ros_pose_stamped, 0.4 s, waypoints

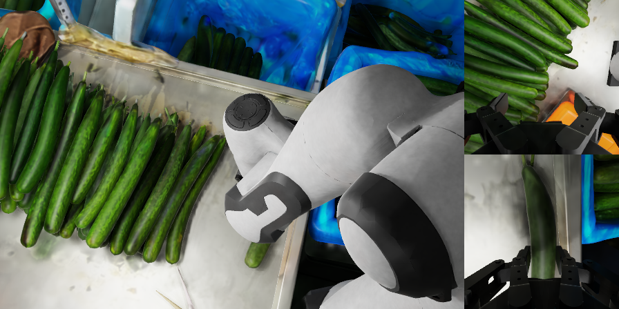R 249 -183 360, -16 -16 -97, -51 -83 22, 33. L 331 285 632, -1 1 -100, -100 -1 1, 85. Camera -29 -37 1440, 33 -7 -94, -21 -98 0
right_pose: {position: {x: 0.2490, y: -0.1833, z: 0.3603}, orientation: {x: 0.954, y: -0.275, z: -0.055, w: 0.101}}
right_gripper: {position: 0.0329}
left_pose: {position: {x: 0.3307, y: 0.2847, z: 0.6317}, orientation: {x: -0.709, y: 0.705, z: 0.007, w: 0.003}}
left_gripper: {position: 0.0849}

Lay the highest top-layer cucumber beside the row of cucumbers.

right_pose: {position: {x: 0.2560, y: -0.1852, z: 0.3632}, orientation: {x: 0.954, y: -0.279, z: -0.043, w: 0.097}}
right_gripper: {position: 0.0001}
